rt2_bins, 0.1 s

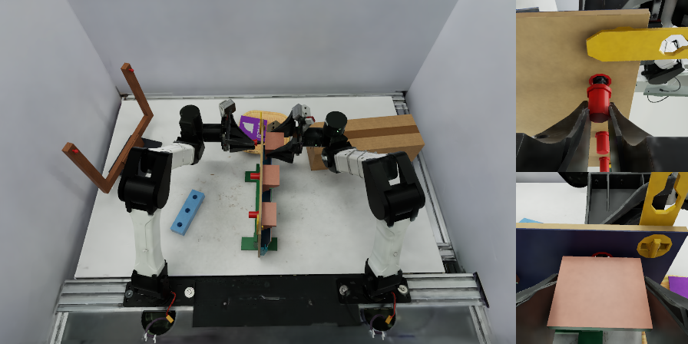R 396 -24 184, 4 100 2, 100 -4 0, 64. L 397 39 187, -4 -100 -2, -3 -2 100, 16. Camera -161 5 959, 51 1 -86, -1 -100 -2

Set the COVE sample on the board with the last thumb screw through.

0 128 128 128 128 128 128 190 128 127 128 128 140 129 255
